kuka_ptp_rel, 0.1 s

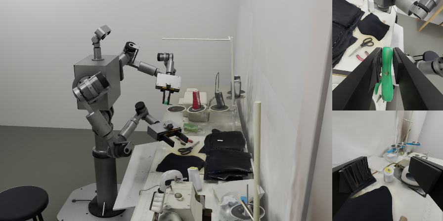R joints 125 -98 -118 -99 -68 111 61, 416 -353 186, 67 -73 -14, -73 -68 3, 72. L joints 26 70 -51 -112 -75 77 -16, 312 51 249, -4 -68 -73, -98 -13 17, 18. Camera 512 -1836 884, -10 93 -34, 99 10 0

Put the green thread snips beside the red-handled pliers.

R: GRIP(71.8)
L: PTP_REL {A1 -0.50, A2 3.11, A3 3.74, A4 2.91, A5 3.57, A6 0.87, A7 -3.15}
L: GRIP(0.0)
